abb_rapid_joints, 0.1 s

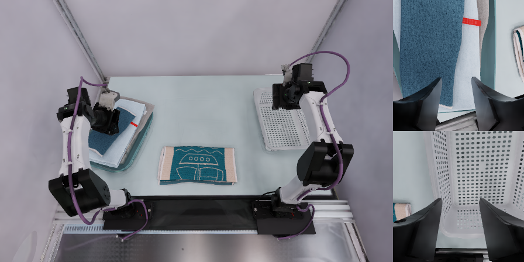R joints -6 93 88 -52 -3 -5, 384 -336 206, 55 0 -83, 1 -100 0, 56. L joints 18 78 74 -60 19 36, 289 367 203, 51 -18 -84, -37 -93 -3, 46. Camera -172 10 943, 51 1 -86, 0 -100 -2
T_ROB_R: MoveAbsJ [-5.9,93.0,88.3,-52.4,-3.0,-5.0], vmax, fine, tool0;
T_ROB_R: g_MoveTo 56.2;
T_ROB_L: MoveAbsJ [18.2,77.9,74.4,-60.1,19.0,36.3], vmax, fine, tool0;
T_ROB_L: g_MoveTo 45.7;

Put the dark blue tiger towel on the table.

T_ROB_L: MoveAbsJ [22.0,80.9,76.8,-64.1,26.4,47.3], vmax, fine, tool0;
T_ROB_L: g_MoveTo 45.5;
